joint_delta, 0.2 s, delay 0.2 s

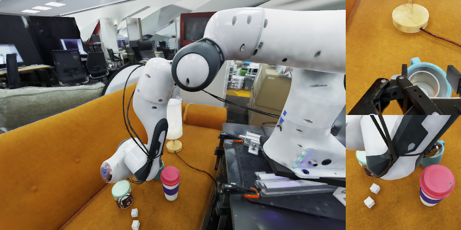R joints 3 84 5 -73 -61 113 -27, 542 -102 124, -20 -79 -58, -98 21 4, 59. Camera 279 424 732, 24 -85 -48, -97 -25 -4

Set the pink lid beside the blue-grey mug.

R419329552325582574632503
